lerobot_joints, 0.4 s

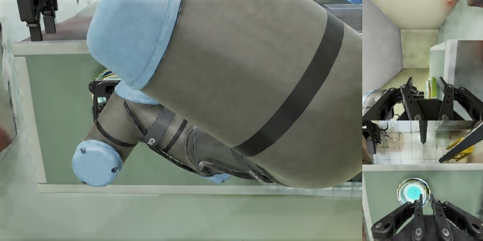R joints -261 -122 -114 -32 90 144, -563 -265 -50, 0 0 -100, 71 -71 0, 24. L joints 129 -174 -98 92 98 90, -592 -38 -63, -71 -70 0, 0 0 -100, 74. Camera -188 -180 852, -34 -20 -92, 67 -74 -9
{"right_j1.pos": -260.5, "right_j2.pos": -122.4, "right_j3.pos": -113.9, "right_j4.pos": -32.4, "right_j5.pos": 90.0, "right_j6.pos": 144.2, "right_grip.pos": 27, "left_j1.pos": 128.5, "left_j2.pos": -173.8, "left_j3.pos": -97.5, "left_j4.pos": 92.1, "left_j5.pos": 97.7, "left_j6.pos": 89.8, "left_grip.pos": 85}

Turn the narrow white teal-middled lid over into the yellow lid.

{"right_j1.pos": -260.5, "right_j2.pos": -121.8, "right_j3.pos": -113.7, "right_j4.pos": -33.1, "right_j5.pos": 90.0, "right_j6.pos": 144.2, "right_grip.pos": 32, "left_j1.pos": 128.5, "left_j2.pos": -173.8, "left_j3.pos": -97.5, "left_j4.pos": 92.1, "left_j5.pos": 97.7, "left_j6.pos": 89.8, "left_grip.pos": 85}
